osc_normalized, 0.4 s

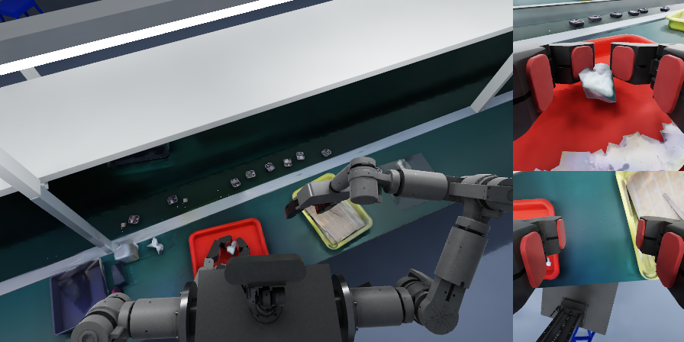R 387 -173 194, 17 20 -96, 17 -97 -17, 106. L 344 107 39, 91 -27 -30, -30 -95 -4, 3. Camera -115 13 1293, 53 -1 -85, -5 -100 -2

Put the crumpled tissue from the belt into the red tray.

[0.000, 0.000, 0.000, 0.000, 0.000, 0.000, -1.00, -0.010, -0.008, -0.007, 0.002, 0.004, -0.007, 1.00]
